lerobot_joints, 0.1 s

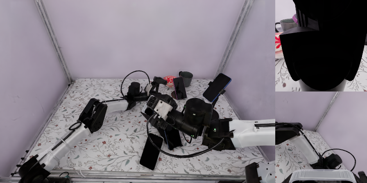R joints 67 76 41 30 17 -30, 209 -25 277, 65 76 -8, 67 -51 53, 76. L joints -36 175 143 25 39 4, 522 -115 51, 25 -96 -10, -97 -25 0, 14. Camera -174 4 668, 76 3 -64, 2 -100 -2
{"right_j1.pos": 67.3, "right_j2.pos": 75.9, "right_j3.pos": 41.3, "right_j4.pos": 29.7, "right_j5.pos": 17.2, "right_j6.pos": -30.1, "right_grip.pos": 80, "left_j1.pos": -36.0, "left_j2.pos": 175.4, "left_j3.pos": 142.5, "left_j4.pos": 24.9, "left_j5.pos": 39.1, "left_j6.pos": 4.3, "left_grip.pos": 15}

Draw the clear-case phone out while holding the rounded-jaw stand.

{"right_j1.pos": 67.3, "right_j2.pos": 76.2, "right_j3.pos": 41.2, "right_j4.pos": 29.5, "right_j5.pos": 17.4, "right_j6.pos": -29.9, "right_grip.pos": 64, "left_j1.pos": -35.8, "left_j2.pos": 177.4, "left_j3.pos": 144.3, "left_j4.pos": 25.8, "left_j5.pos": 39.2, "left_j6.pos": 4.1, "left_grip.pos": 0}
